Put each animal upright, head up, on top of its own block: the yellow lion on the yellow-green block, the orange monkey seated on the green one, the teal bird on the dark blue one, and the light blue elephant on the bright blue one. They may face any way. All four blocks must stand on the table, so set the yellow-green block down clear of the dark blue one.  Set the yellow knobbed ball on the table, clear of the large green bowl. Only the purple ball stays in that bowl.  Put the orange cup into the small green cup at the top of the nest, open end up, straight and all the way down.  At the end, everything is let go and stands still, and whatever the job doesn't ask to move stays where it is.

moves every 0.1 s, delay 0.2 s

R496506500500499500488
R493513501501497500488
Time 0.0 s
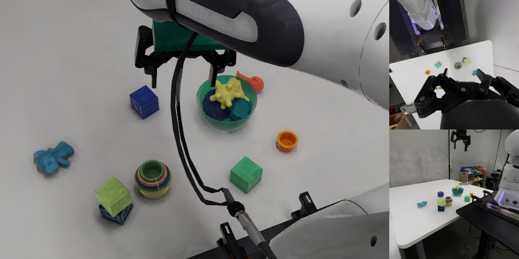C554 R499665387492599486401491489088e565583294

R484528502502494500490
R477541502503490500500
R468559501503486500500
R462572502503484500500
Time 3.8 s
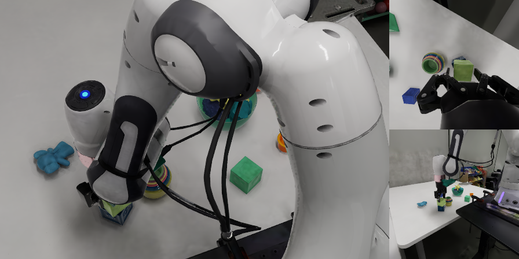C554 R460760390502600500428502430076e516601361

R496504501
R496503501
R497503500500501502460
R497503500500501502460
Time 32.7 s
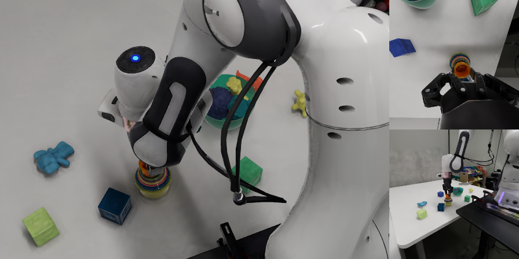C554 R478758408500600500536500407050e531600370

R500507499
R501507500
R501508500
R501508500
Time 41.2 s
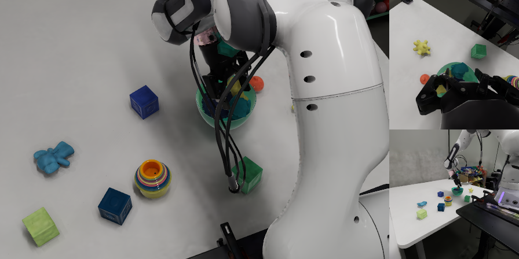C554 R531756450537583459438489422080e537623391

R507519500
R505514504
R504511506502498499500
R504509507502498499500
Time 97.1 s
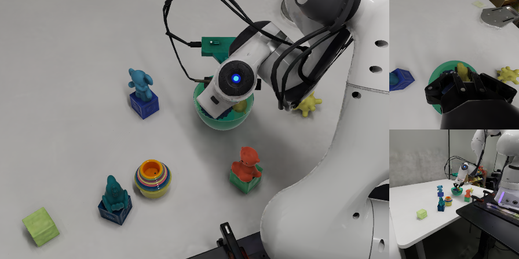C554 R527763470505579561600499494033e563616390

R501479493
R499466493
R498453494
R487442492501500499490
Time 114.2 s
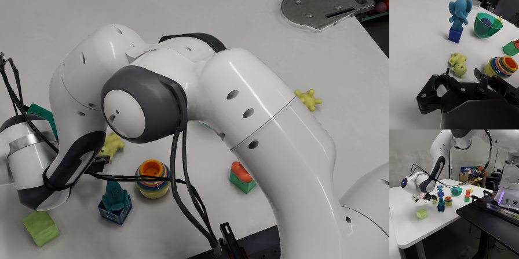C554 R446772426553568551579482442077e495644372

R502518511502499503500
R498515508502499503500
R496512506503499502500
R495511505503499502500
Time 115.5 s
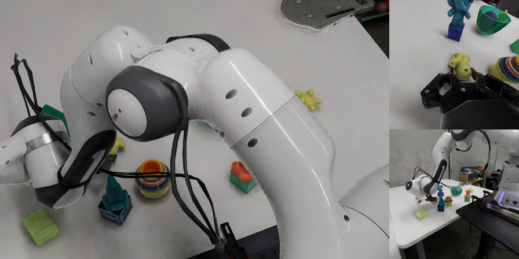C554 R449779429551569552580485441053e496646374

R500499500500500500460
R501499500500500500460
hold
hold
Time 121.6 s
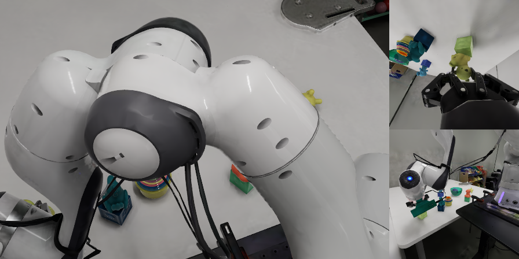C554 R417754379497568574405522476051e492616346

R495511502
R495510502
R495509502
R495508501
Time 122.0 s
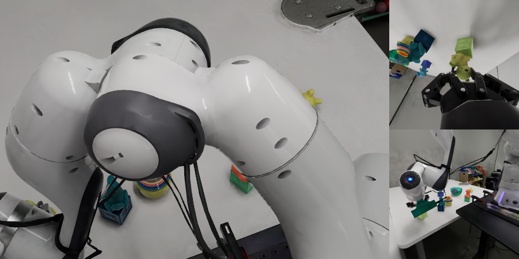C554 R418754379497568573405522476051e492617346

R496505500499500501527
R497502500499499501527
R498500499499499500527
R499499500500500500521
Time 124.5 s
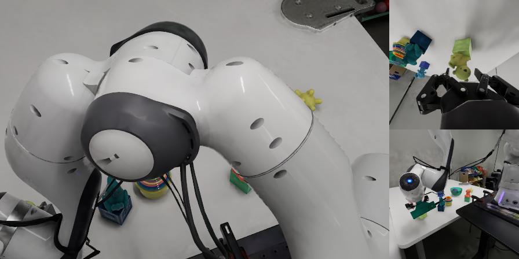C554 R416757379497569573405521476078e491619347

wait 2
R502498497
R503496494
R502488488498500500500
R502481483496500500500
R501467477490500499510
R502456473485500498510
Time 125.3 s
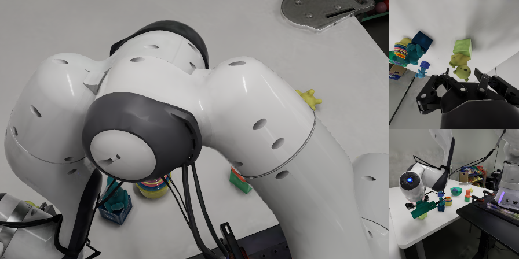C554 R416755378497569572405521476078e492617346

R503450475481499498508
R504448479479498498500
R506457487481498498500
R507467491484498498500
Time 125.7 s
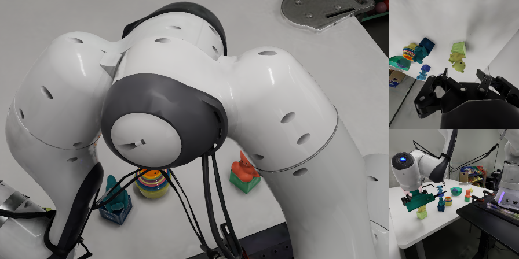C554 R415744369498579561405517475088e498608345

R506482495489497498500
R505493496494497498500
R503500496497498498500
R502502496498498498500
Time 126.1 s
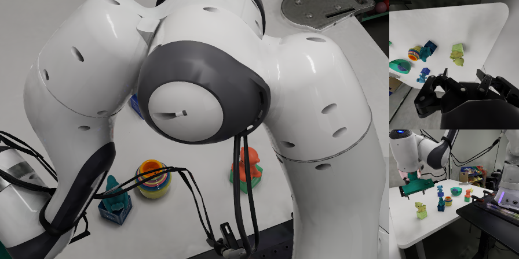C554 R416734367497587549405513473088e507600347

R500501497498498498500
R499501498498498498500
hold
hold
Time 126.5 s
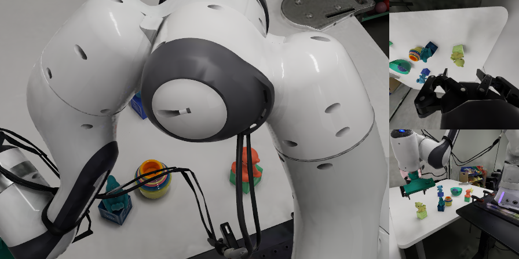C554 R417734366497588548405513471088e508600347

R499502501
R499502500
R499502500
R499502500
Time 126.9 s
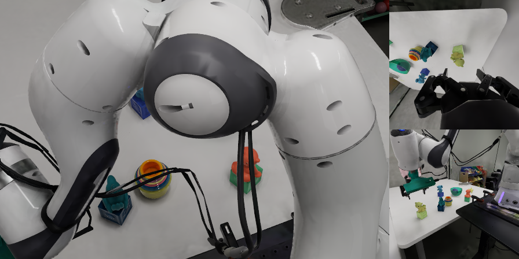C554 R417734366498588547406513470088e508600348

R498501500
hold
R498500501
hold
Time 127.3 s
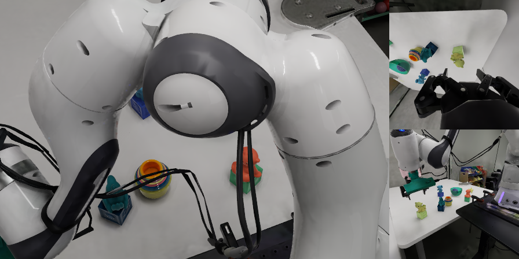C554 R417734366498589546406514470088e508600348

hold
hold
hold
hold
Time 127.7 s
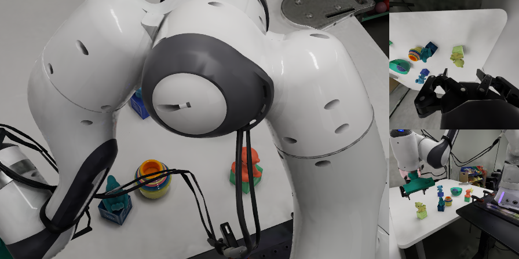C554 R417734366498589546406514470088e508600348

hold
hold
hold
hold
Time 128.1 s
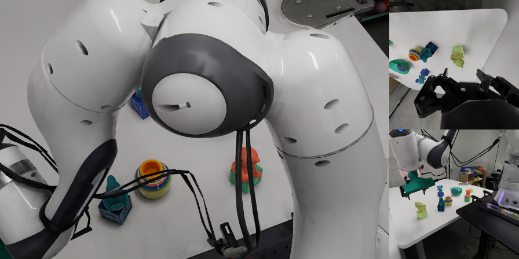C554 R417734366498588547406514470088e508600348

hold
hold
hold
hold
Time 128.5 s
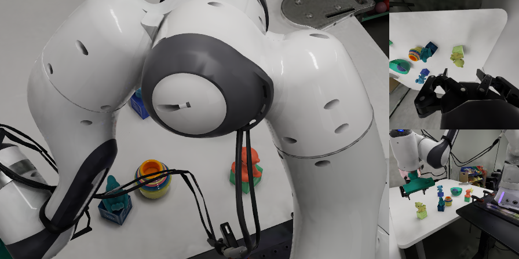C554 R417734366498588547406514470088e508600348

hold
hold
hold
hold
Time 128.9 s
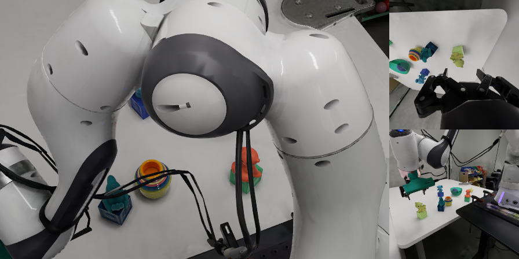C554 R417734366498588547406514470088e507600348

done
